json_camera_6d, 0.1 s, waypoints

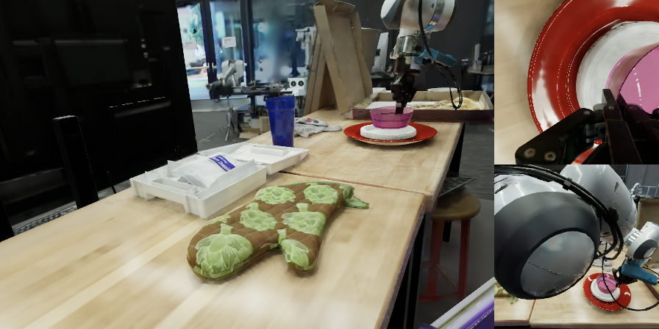R 472 -163 973, -9 98 17, -77 4 -63, 4. Camera 270, -8 -94 -32
{"arm": {"position": [0.472, -0.163, 0.973], "rotation": [0.628, 0.187, -0.756, -0.773, 0.037, -0.633], "gripper": 0.004}}

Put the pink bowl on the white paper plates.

{"arm": {"position": [0.468, -0.156, 0.978], "rotation": [0.608, 0.208, -0.767, -0.786, 0.021, -0.617], "gripper": 0.000}}
